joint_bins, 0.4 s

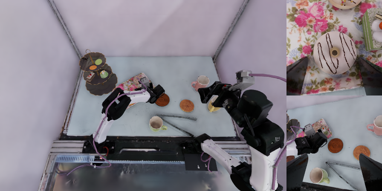R joints 25 42 93 -66 11 22, 156 -258 428, 94 20 -26, 12 -94 -31, 84. L joints -49 128 86 -30 -57 -65, 390 39 23, 75 41 -52, 46 -89 -3, 84. Camera -176 9 951, 51 2 -86, 1 -100 -2

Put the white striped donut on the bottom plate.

128 128 128 128 128 128 255 130 129 129 130 129 130 255
